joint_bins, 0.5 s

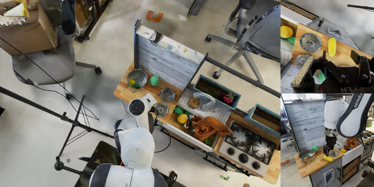R joints 15 47 2 -112 -24 169 14, 597 207 105, 20 1 -98, -43 90 -7, 73. Camera 381 98 1311, 23 14 -96, 50 -87 0

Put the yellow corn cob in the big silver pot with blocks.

127 128 128 128 127 128 129 207
